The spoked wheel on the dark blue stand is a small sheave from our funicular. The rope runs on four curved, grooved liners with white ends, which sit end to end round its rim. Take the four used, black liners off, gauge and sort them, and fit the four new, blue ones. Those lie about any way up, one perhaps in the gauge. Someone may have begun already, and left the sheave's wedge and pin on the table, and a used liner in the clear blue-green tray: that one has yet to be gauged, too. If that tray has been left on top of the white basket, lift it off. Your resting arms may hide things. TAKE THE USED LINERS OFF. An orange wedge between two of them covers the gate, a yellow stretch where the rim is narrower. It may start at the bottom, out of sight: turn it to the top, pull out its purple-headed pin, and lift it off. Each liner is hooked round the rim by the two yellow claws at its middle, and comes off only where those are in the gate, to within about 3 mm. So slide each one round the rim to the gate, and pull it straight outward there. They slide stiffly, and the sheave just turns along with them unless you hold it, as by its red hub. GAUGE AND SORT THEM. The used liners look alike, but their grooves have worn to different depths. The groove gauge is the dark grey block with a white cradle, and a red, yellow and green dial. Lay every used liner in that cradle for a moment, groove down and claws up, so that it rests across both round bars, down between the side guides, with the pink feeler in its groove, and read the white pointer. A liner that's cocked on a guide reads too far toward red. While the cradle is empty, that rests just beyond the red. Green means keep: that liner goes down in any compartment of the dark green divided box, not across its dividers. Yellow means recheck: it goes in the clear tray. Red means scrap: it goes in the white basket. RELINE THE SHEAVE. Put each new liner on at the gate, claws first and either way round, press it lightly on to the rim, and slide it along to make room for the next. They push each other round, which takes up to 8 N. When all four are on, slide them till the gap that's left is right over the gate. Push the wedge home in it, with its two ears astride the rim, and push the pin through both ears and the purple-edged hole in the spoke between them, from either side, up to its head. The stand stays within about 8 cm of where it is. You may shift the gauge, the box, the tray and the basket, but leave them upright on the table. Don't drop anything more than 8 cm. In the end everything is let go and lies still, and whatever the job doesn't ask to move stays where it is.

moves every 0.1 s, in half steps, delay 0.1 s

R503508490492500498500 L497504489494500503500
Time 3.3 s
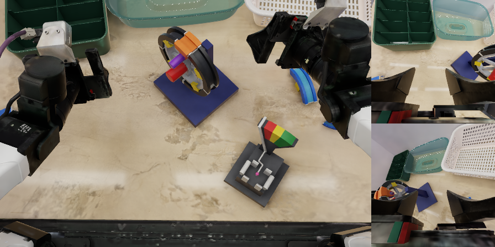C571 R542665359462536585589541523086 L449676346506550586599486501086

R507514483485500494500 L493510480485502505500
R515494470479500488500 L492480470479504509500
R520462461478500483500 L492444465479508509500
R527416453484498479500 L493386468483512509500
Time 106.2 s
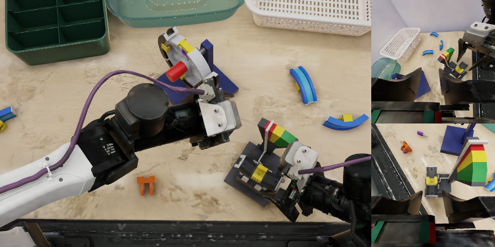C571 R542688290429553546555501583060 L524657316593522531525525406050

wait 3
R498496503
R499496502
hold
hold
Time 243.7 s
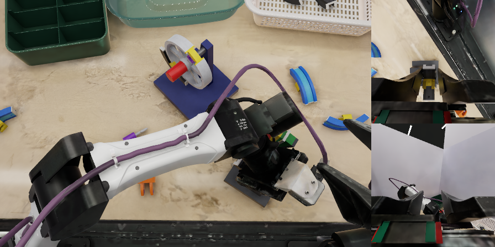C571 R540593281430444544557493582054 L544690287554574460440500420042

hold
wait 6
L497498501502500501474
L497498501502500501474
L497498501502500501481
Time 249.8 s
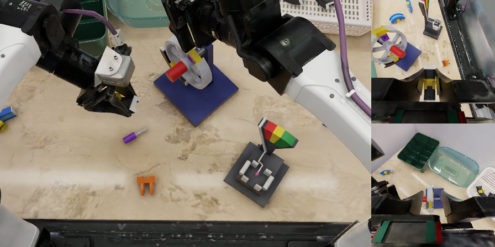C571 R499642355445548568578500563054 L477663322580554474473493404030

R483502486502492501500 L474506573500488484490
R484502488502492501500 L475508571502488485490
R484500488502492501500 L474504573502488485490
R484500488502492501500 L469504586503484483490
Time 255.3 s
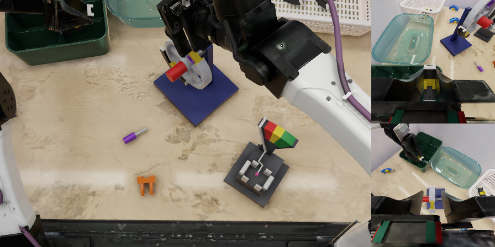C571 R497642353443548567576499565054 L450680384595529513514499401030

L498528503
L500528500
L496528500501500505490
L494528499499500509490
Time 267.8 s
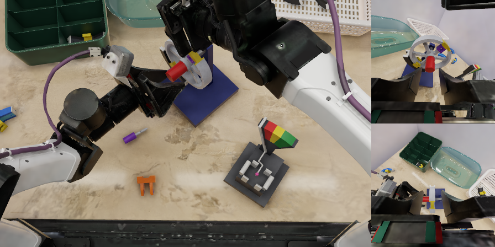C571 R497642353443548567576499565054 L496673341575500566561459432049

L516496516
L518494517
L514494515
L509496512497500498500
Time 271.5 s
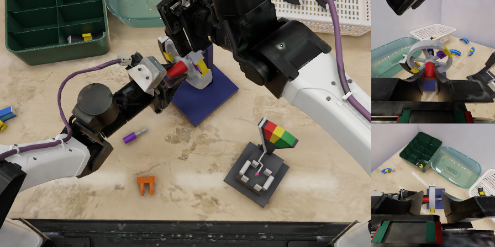C571 R497642353443548567576499565054 L499672345576501565565510424024

L488490509601492586490
L490486506596492578490
L491482504585492568490
L493482505592494572490
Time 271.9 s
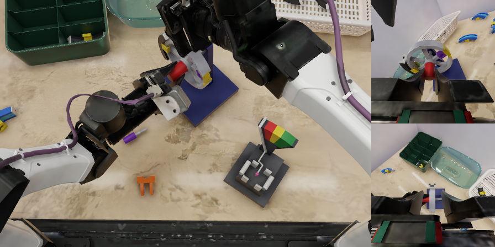C571 R497642353443548567576499565054 L499672345575503566553558438024

L495482504604496583490
R499498502 L497480501599496576490
R497498501501500503500 L499478497587498564490
R497498505502500504500 L499478497592498569490
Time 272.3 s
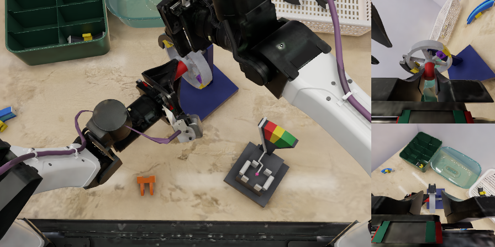C571 R497642353443548567576499565054 L499672345574502567526591468024

R498498508505500507500 L499480497603498582490
R500518507505500507500 L500488496595498576490
R501532505505500507500 L501496494579500564490
R502520504505500507500 L501498494552500542490
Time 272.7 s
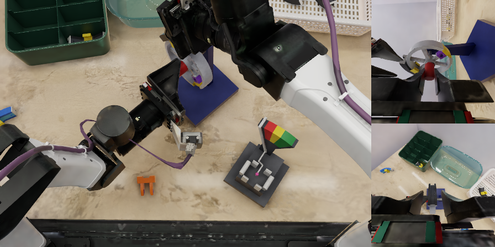C571 R497646353443549566575499566054 L499671345574501567492599507024

R505502503507500508500 L500500496532500525490
R504486505510500510500 L500502496519502515490
R506490501508500509500 L500504496511502509490
R506494501508500507500 L500506496508502507490
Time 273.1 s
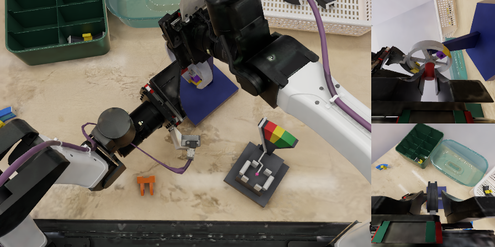C571 R498653352443550565575500566054 L499671345574501568480596521024

R505492503506500506500 L500506496506502506490
R505492503506502506500 L500506496507502504490
R506492501506502506500 L500506496505502503490
R509494501504502505500 L500506496505502503490
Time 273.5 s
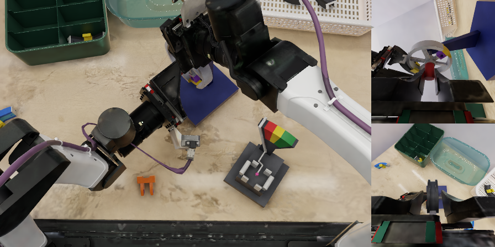C571 R498655352443550565575500566054 L499671345574501568479595522024

R508490502506502506500 L500506496
R507484504506502506500 L500506496
R507482504506502506500 L500506496
R506478506506502506500 L500506496
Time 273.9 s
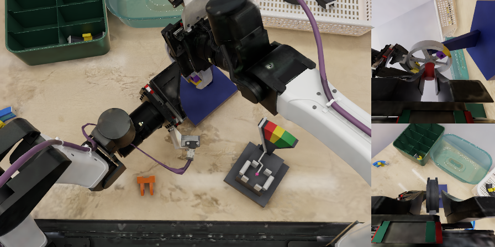C571 R499657351444551565575500566054 L499671345574500568479595523024

R506478506508502507500 L500506496
R506478506508502507500 L500506496
R506478506508502507500 L500506496
R504478505506502506500 L500506496
R500484504504500505500 L500506496
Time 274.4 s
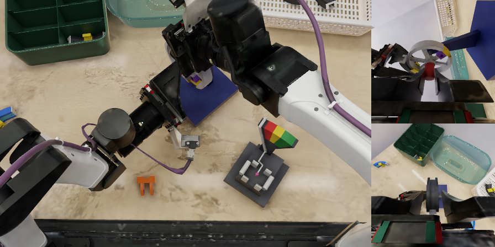C571 R499656351443550565575500566054 L499671345574500568479595523024

R499494502 L500506496
L500506496
R500504500 L500506496
R500506500 L500506496
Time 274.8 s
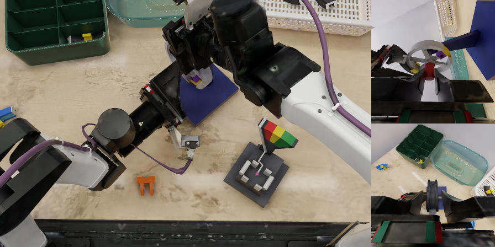C571 R498654351442547566575500566054 L499671345574500568479595523024

R500506500 L500506496
R502506501 L500506496
R502506501 L500506496
R502506501 L500506496
R500506500 L500506496
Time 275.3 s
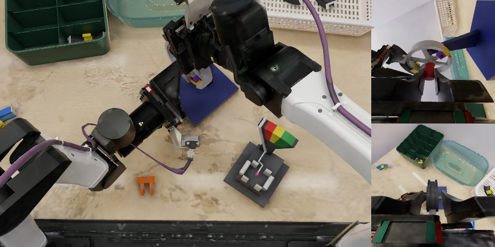C571 R499654351442547566575500566054 L499671345574500568479595523024

R498504499 L500506496
R500506500 L500506496
R500504500498500499462 L500506496
R500504500498500499462 L500506496
R500504500498500499472 L500506496
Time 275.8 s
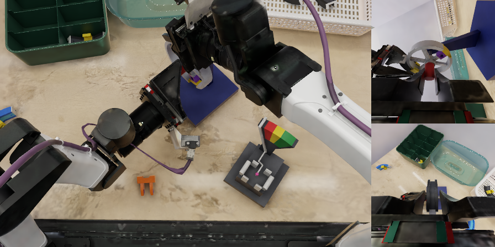C571 R499654351442547566575500566037 L499671345574500568479595523024

R499504497498500499487 L502506497
R499504497498500499487 L502506497
R499504497498500499487 L502506497
R498504499 L502506497
R500504500 L502506497
R500504500 L502506497
R500504500 L502506497
R500504500 L502506497
R500504500 L502506497
R502504501 L502506497
R500504500 L502506497
L502506497
L502506497
R502504501 L502506497
L502506497
L502506497
R500502500 L501510498495502497490
R499500502502500501490 L499514502488502493490
R497500501 L500514500471502479490
R497498501505500503490 L500514500455502462490
R498498499507500504490 L500514500441502450490
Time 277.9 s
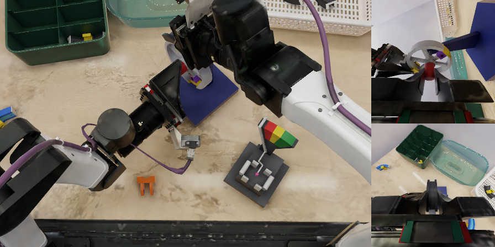C571 R499654352442547566575500566030 L499671345574500567482597519024

R501498498509500505490 L500514500434502443490
R502498497508500507490 L500514500428502440490
R505496496508498507490 L500514500425502438490
R506496494508498507490 L501512498426502436490
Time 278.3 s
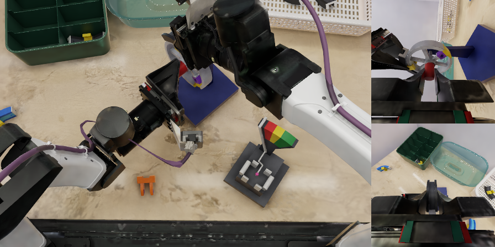C571 R499654352441545567576501566030 L499672345574500567506600494024

R504496493509498508490 L501512498426502436490
R502496492510498506490 L505512496431504439490
R503496490509498508490 L508512493435504444490
R504496493508498507490 L508512493429504438490
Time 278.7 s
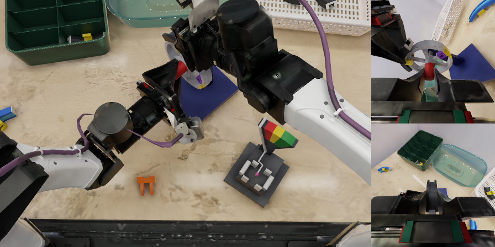C571 R499654351440542568576500565030 L499672345573501568529590468024

R505496491508500507490 L508510493422504432490
R503496490508498507490 L508510493418506430490
R503496490509498508490 L508510493420506431490
R505496491509498508490 L509506492429506436490
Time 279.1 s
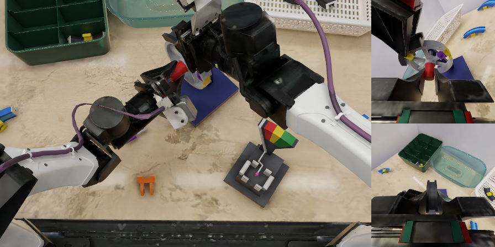C571 R499654351440539570576500565030 L499672345573501568551566444024

R503496490509498508490 L509500492436506442490
R503496490508498507490 L509500492432506438490
R503496490508498507490 L509500492424506431490
R503496490508498507490 L509500492423506430490
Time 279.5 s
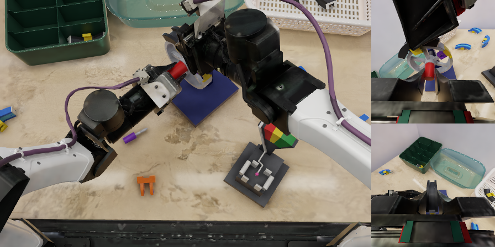C571 R499654351439535571576500565030 L499672345574501567565526428024

R504496489509498508490 L508500493424504431490
R504496489509498508490 L508494493432504438490
R506496490508498507490 L507490495439504442490
R506496490508498507490 L507490495435504437490
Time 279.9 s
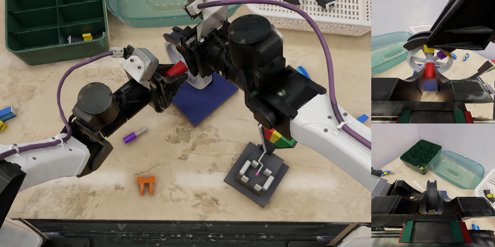C571 R500653350438531572576500565030 L499672344574502567566482427024

R506498490508498507490 L507490495430504429490
R506500490508498507490 L504492498436502435490
R507502488506498506490 L503492499447502444490
R507504488 L500494500465500461490
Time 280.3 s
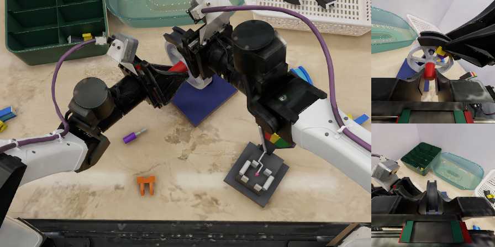C571 R500653350437528573576500565030 L500672344575502567557445439024

R507506488 L499496502480500475490
R507506488 L499496502490500485490
R506506490 L499498502494500490490
R506506490 L498498503500500493490
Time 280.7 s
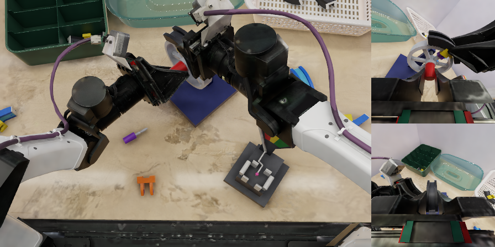C571 R500653350437526573576500565030 L500672344575502566550432446024

R506506490 L499498502501500494490
R504506489 L499496502
R504506489 L498496503
R502506492 L498498503
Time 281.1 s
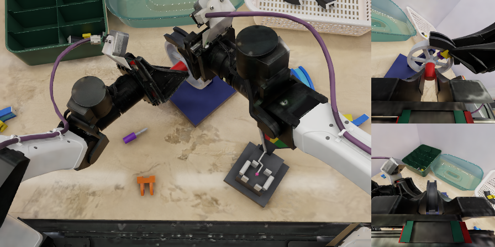C571 R500653349437525573576500565030 L500672344575502566549431447024

R501504494 L499498502
R501506494 L499496502
R501506494 L498498503
R500506496 L495498504
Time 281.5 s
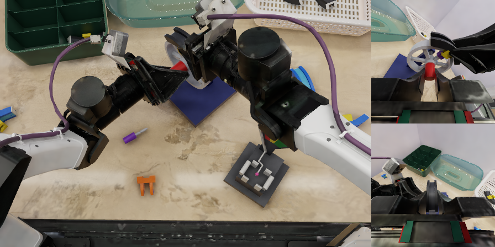C571 R501653349437524573576500565030 L500672344575501566548430446024

R500506496 L495498504
R499506497 L497498505
R499506497 L498498503
R499506497 L498498503
R501506498 L495498504
R501506498 L494498506
R501506498 L495498504
R501506498 L495498504
R500506500 L495498504
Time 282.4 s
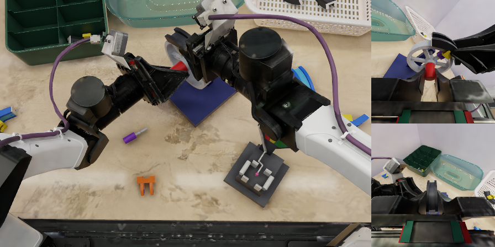C571 R501653349436524573576500566030 L500672344576501565547430447024

R500506500 L495498504
R500506500 L497498505
R500506500 L498498503
R502506501 L495498504503496502490
R500506500 L495498504507496504490
R500506500 L494498506509494505490
R500504500 L495498504510494506490
L495496504510494506490
L494498506510494506490
L494496506510494506524
L494496506510494506524
L495496504510496506522
L497496501509498505500
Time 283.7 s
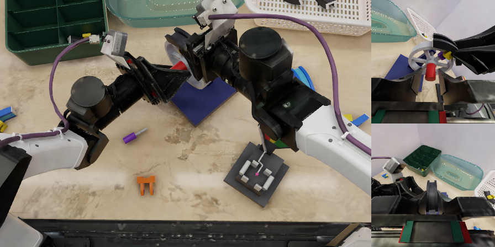C571 R501653348436525573576501566030 L499672345574501567549431447047

L502498497
L502498497
L501498494
L500498493
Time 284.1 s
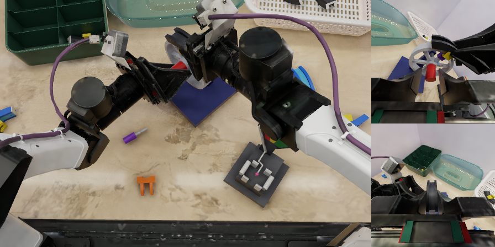C571 R501653348436525573576501566030 L499672345574500568551434445047

L498498492498504499500
L484498477
L468498463
L451500449
R500504500499500497490 L442498444
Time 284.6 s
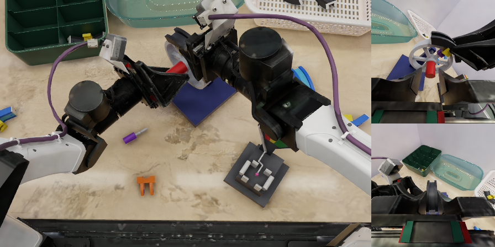C571 R501653348436525573576501566030 L497672342574501567551434445047

R500502500 L446498457
R501500498 L456502465
R503494499 L475502476498502499500
R503486499498500499490 L483506481
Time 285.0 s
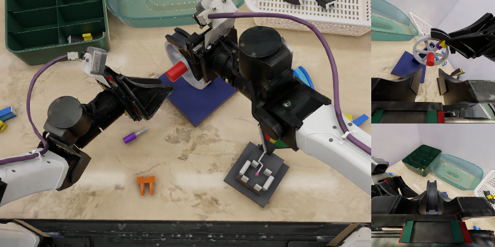C571 R501653348436525573576501566030 L490671337573499568551435444047

R504478498 L489506487
R505472496498500499490 L492508491
R503466495 L491508492
R502460497502500504490 L492508493
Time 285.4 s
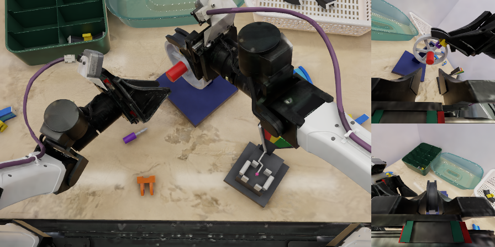C571 R501652348437528572575501566030 L489671336573499568551435444047

R501456498506500506490 L492508493
R500452500508500507490 L492508493
R500446500509500508490 L496504495
R499444502511500509490 L499502497
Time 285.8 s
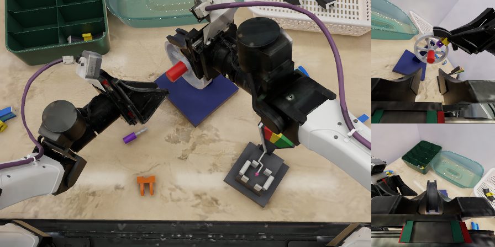C571 R502652348437531571575501566030 L488672335574500567551435444047

R499440502513500510490
R498438503515500511490
R496438502515500511490
R496438502516500512490
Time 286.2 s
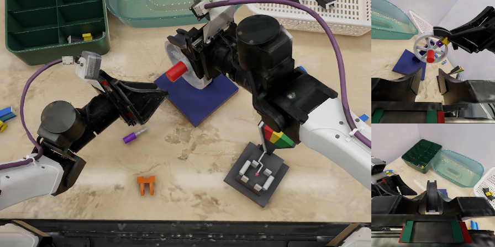C571 R502651348438533571575501566030 L488672335574500567551435444047

R495438504516500512490
R497440505515500513490
R497440505515500513490
R497440505515500513490
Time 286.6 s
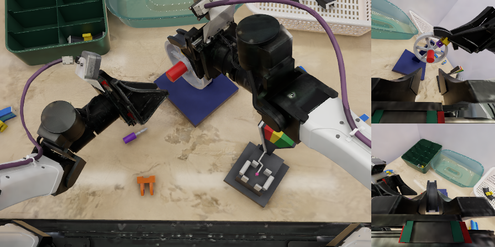C571 R502651348438533571575501566030 L488671335574500567550434444047

R495440504516500512490
R497442505516500512490
R497442505516500512490
R498448508515502511490
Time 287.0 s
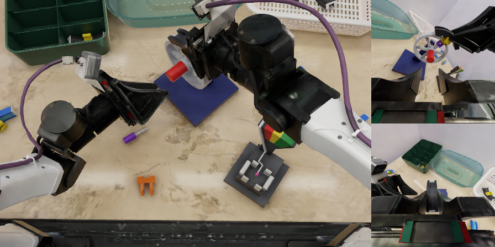C571 R502650347437532571575501566030 L488672335574500567550434444047

R495456509513502510490
R495468513511502509490
R497484512507504504490
R499496509
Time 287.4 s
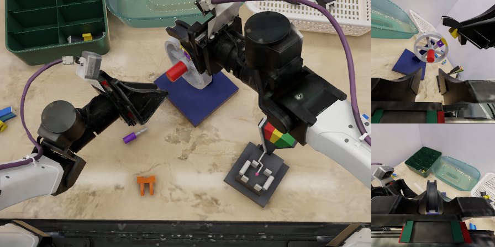C571 R502644347436526572575501566030 L488672335574500567550434444047

R500502504
R502506504
R502508504
R502508504
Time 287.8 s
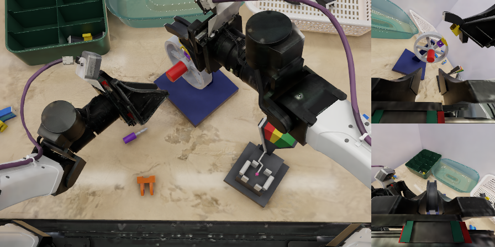C571 R501643348436524573575501566030 L488672335574500567550434444047

R502508504
R501508503
R501508503
R499508502
R500508500
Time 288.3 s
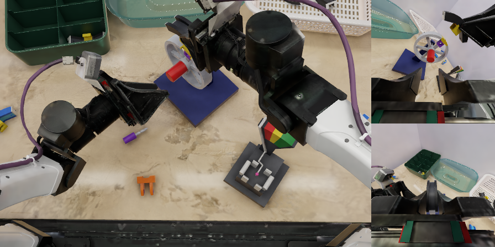C571 R502643348436524573576500565030 L488672335574500567550434444047

R500508500
R498508499
R499508497497498498490 L500506496500502507514
R502508497495498497490 L501514491504504514514
R501492494 L497508477513508526511
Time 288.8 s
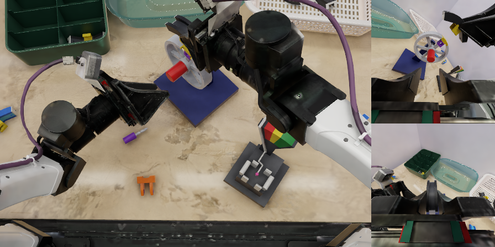C571 R502643348437524573576500565030 L488673335574501567551434445056

R501478494 L493496468524512535500
R501482491489498503490 L490476457537514540500
R502494485482498508490 L489470452540516542500
R504512477467498513490 L490478450541516545500
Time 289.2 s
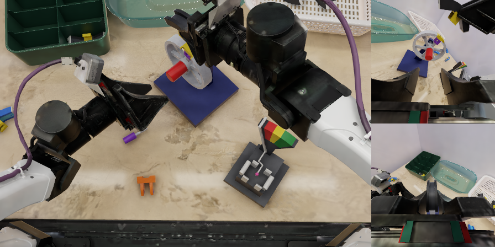C571 R502639349437524574576501565030 L487670332575503566556444439062

R505520471457498519490 L491486451538518545500
R506510469451500525490 L494488455539518548500
R511502469448500530490 L496484459539516548500
R510500467445500531490 L501472466543516546500
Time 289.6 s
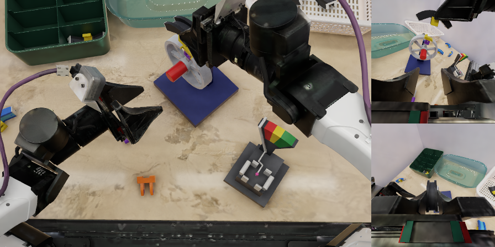C571 R502639347436530570576519562030 L484663325579504561559472425062

R511500465445498531490 L503460471546516545500
R509500464444498532490 L504458477546514545500
R509500461444498532490 L508460479546514545500
R509500461444498532490 L511460481546514545500
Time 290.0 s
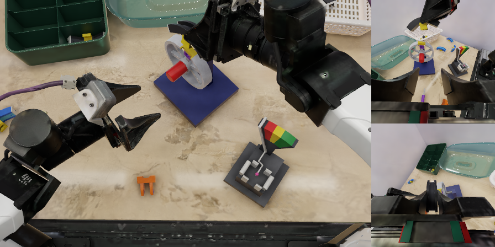C571 R504638345433535565573544552030 L485656321583506556556500417062

R507498460444498532490 L511462485547514543500
R507496460444498532490 L514460492547512543500
R507494460444498532490 L515458495547510543500
R508494463444496532490 L519454499548510541500
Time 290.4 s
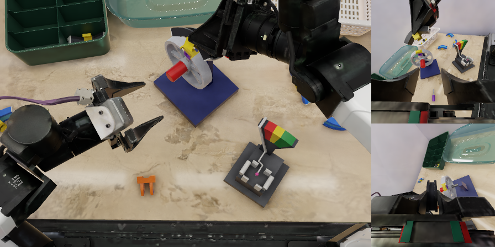C571 R506637343429539559566565537030 L488649318586509550546527416062

R508494463444496532490 L521456503548510541500
R508494463443496534490 L523460509547508543500
R508496463443496534490 L527460509547508543500
R506498462443496534490 L528460512546508545500
